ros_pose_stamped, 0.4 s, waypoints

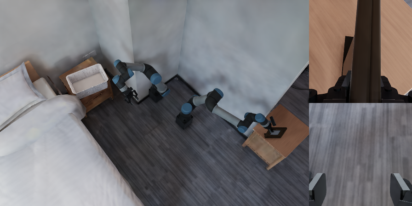R 505 -1 774, -15 67 -73, 99 6 -15, 57. L -324 1037 616, -42 51 -75, 62 76 17, 15. Camera 1203 1055 2947, -33 -37 -87, -75 66 0
right_pose: {position: {x: 0.5054, y: -0.0011, z: 0.7738}, orientation: {x: -0.658, y: -0.658, z: -0.196, w: 0.310}}
right_gripper: {position: 0.0574}
left_pose: {position: {x: -0.3237, y: 1.0369, z: 0.6155}, orientation: {x: -0.286, y: -0.890, z: -0.191, w: 0.299}}
left_gripper: {position: 0.0152}

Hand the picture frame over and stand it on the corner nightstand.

right_pose: {position: {x: 0.5058, y: -0.0010, z: 0.7738}, orientation: {x: -0.658, y: -0.658, z: -0.196, w: 0.308}}
right_gripper: {position: 0.0576}
left_pose: {position: {x: -0.3519, y: 1.0313, z: 0.6137}, orientation: {x: -0.295, y: -0.884, z: -0.177, w: 0.316}}
left_gripper: {position: 0.0000}
